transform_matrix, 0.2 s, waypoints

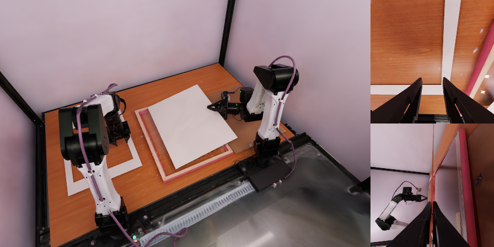R 327 -236 84, 61 78 -16, 0 -20 -98, 1. L 332 208 61, -1 2 -100, -4 -100 -2, 36. Camera -250 178 782, 59 -29 -76, -44 -90 0
right matrix: 0.795 0.001 0.607 0.327 -0.594 -0.202 0.778 -0.236 0.123 -0.979 -0.160 0.084; gripper: 0.001
left matrix: 0.999 -0.041 -0.006 0.332 -0.041 -0.999 0.023 0.208 -0.007 -0.022 -1.000 0.061; gripper: 0.036

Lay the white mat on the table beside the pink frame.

right matrix: 0.800 -0.018 0.600 0.325 -0.591 -0.195 0.783 -0.234 0.103 -0.981 -0.166 0.081; gripper: 0.000
left matrix: 0.999 -0.022 0.039 0.322 -0.022 -1.000 0.009 0.170 0.039 -0.010 -0.999 0.075; gripper: 0.035
